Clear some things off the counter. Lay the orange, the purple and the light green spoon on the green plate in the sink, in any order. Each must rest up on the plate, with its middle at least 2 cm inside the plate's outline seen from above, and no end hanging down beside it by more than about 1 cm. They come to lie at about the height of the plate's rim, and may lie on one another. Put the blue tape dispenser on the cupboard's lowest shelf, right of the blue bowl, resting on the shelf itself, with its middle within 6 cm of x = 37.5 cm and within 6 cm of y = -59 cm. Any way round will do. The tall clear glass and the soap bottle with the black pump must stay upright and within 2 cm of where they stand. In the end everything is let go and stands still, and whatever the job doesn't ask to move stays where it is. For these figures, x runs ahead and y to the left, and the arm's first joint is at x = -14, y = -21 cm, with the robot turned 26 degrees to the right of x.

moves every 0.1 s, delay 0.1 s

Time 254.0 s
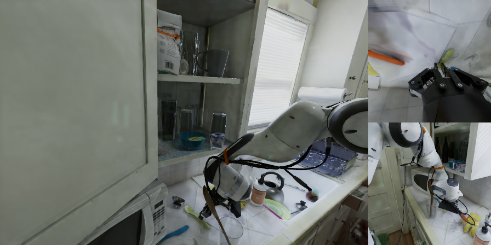C515 R528659396453588507463487408019e599519329

R492491503503501502516
R494492505504501502508
R495495506504501502500
R496498507504501502500
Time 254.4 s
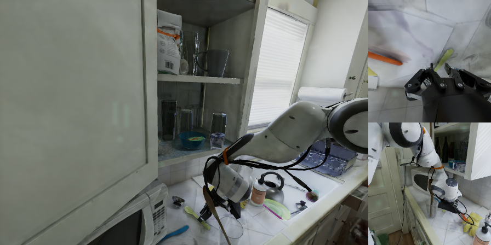C515 R527659395453588507463487408043e599519329

R496498508503501502500
R495498509503500502500
R494498510502500502500
R494498510
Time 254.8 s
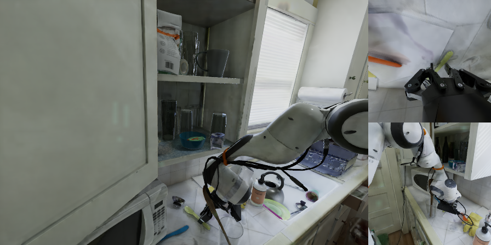C515 R528661394453588508463488408043e599520330

R494498510
R494498510
R494498510
R494498510
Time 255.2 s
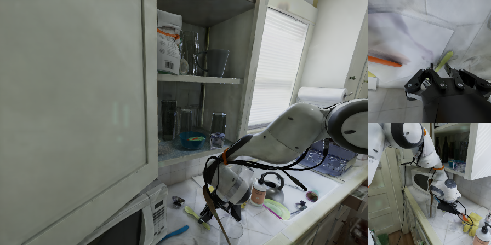C515 R528661394452588508463488408043e599520330

R495498508
R496498505
R498498502
R499498500
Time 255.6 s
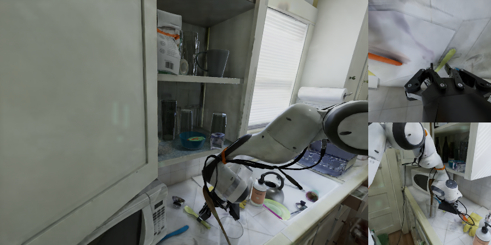C515 R527661396451587509463489408043e599521331

R500498499
R500498499
R500498499
R500498499
R500498499
R500498499
R500498499
R500498499
R500498499
R499498496
R498498494
R498498493
R499498494500500500460
